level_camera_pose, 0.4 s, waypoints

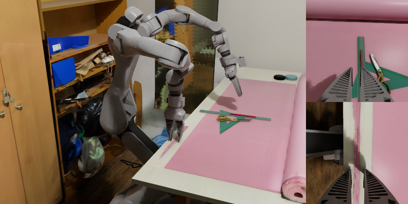R 111 803 1662, 1 100 2, 92 0 -40, 35. L 508 682 2016, 37 92 -13, -34 0 -94, 23. Base. Camera 820, 0 34 94, 100 0 0
R528701665501600502592500460035 L627671754537592487466500406023 B500500500

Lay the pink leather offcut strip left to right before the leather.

R528694664501600503592500460036 L627671754537592487466500406024
